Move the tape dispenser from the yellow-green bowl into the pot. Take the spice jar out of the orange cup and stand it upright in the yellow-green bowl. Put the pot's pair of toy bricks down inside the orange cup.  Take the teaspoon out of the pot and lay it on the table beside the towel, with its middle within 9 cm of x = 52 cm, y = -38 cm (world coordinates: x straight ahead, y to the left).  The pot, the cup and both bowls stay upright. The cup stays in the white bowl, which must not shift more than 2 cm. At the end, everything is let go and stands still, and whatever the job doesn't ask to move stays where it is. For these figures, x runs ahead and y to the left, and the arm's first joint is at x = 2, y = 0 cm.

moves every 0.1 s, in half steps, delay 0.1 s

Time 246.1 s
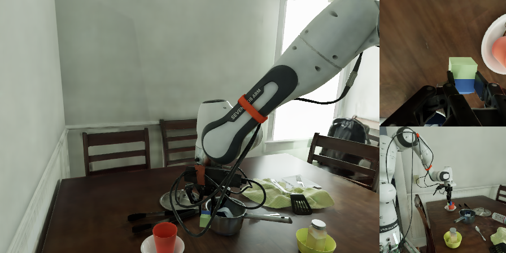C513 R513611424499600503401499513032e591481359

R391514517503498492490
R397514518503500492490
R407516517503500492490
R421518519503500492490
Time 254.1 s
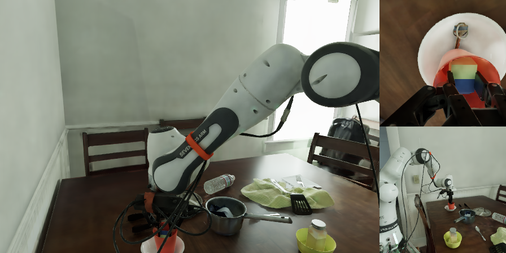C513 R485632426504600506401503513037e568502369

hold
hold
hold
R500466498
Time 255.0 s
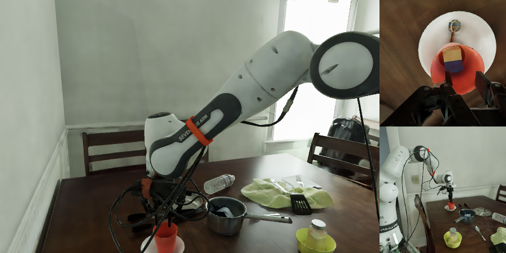C513 R483616426504600507401503513037e572497366

R508410483
R508456485
R507490489
R507506489
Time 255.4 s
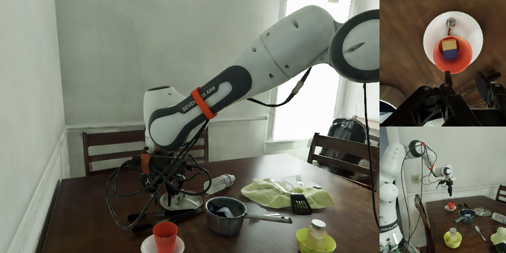C513 R483603425504600507401503513037e576492363

R505508489
R505506491
R501502492
R499498494
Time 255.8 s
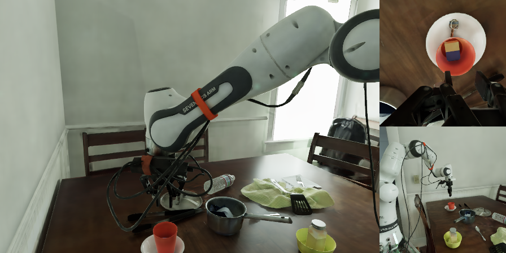C513 R485605425505600506401504514037e576492363

R497496496
R496496498
R498496500
R498496500
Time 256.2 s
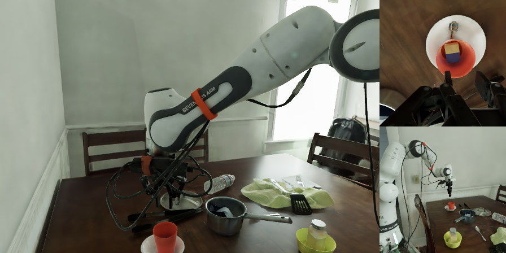C513 R484605424505600505401504514037e576492363

R500496502
hold
hold
hold
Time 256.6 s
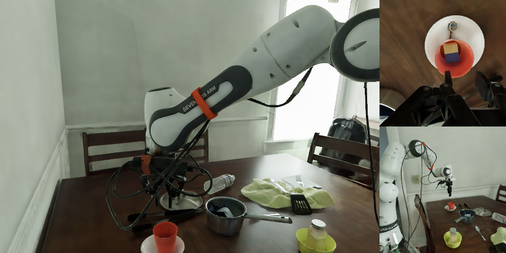C513 R484604424504600506401503513037e576491363

hold
hold
hold
hold
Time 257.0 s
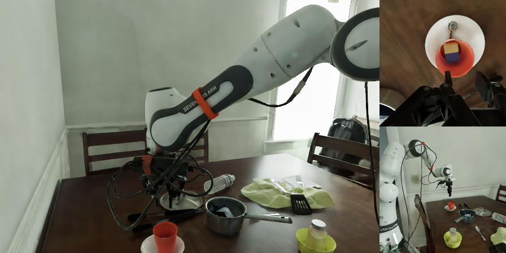C513 R484604424504600506401503513037e576491363

hold
hold
hold
R498500500500500500540
R498500500500500500540
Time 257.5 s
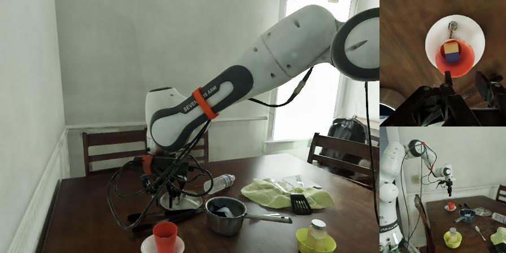C513 R484604424504600506401503513040e576491363

R498500500500500500540
R500500500500500500538
R500500500500500500529
R500500500500500500521
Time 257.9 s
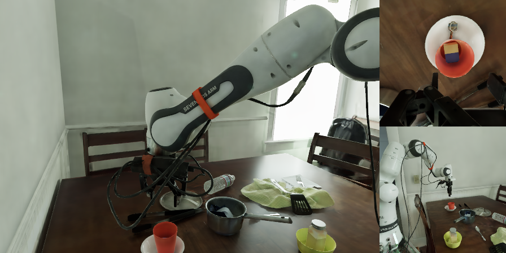C513 R484604424504600506401503513076e576491363

R500500500500500500512
hold
hold
hold
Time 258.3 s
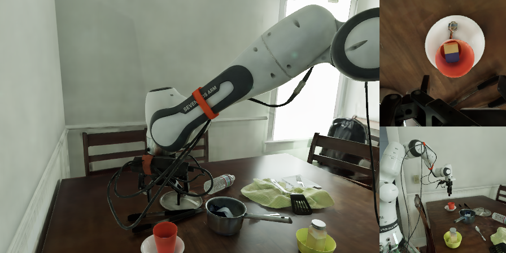C513 R484604424504600506401503513088e576491363

hold
hold
hold
hold
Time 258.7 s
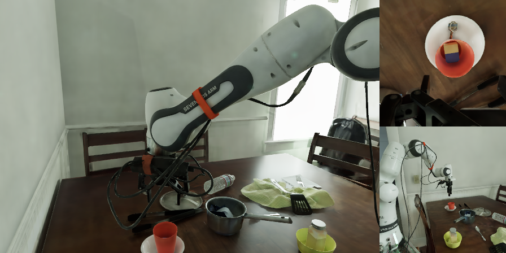C513 R484604424504600506401503513088e576491363

hold
hold
hold
hold
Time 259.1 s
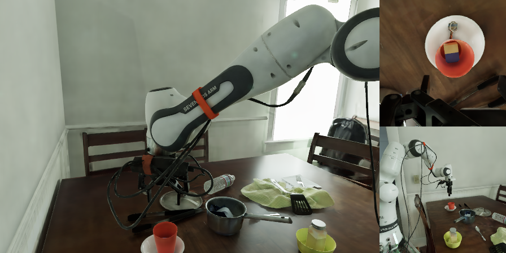C513 R484604424504600506401503513088e576491363

hold
hold
hold
hold
